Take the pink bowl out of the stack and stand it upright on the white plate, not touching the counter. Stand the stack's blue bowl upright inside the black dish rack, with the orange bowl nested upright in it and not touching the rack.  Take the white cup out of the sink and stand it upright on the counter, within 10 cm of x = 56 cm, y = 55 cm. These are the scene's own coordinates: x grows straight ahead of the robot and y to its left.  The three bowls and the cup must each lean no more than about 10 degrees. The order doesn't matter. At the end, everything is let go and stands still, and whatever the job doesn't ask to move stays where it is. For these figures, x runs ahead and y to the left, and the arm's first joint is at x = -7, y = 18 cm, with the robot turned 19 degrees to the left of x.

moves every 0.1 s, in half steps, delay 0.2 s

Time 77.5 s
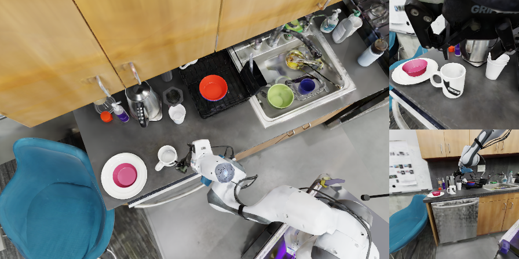C575 R488808307454583532442500418089e609716231

R495494503
R495496503
R497498503
hold
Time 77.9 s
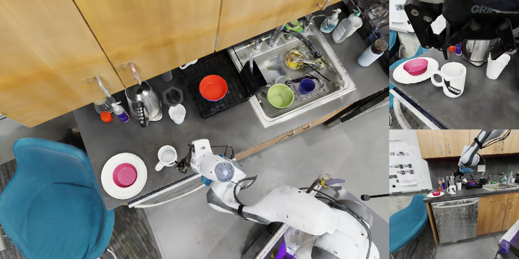C575 R488808307454583532443500418089e609715231

hold
hold
hold
hold
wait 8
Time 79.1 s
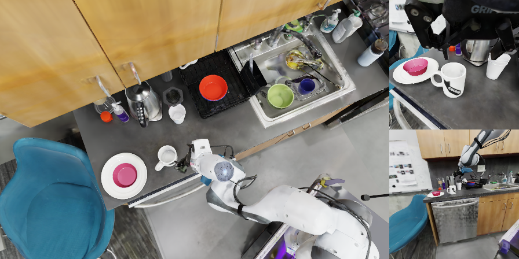C575 R488808307454583531443500418089e609716231

done
